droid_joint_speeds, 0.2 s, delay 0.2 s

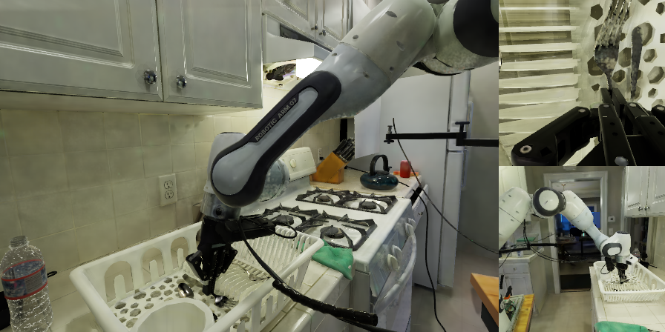R joints 12 42 -3 -95 18 145 13, 706 141 38, 12 18 -98, 27 94 21, 7. Camera 397 534 385, 44 -88 -15, -89 -45 -3

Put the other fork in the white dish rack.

[0.00, -0.01, 0.00, -0.01, -0.01, 0.00, 0.01, 0.76]
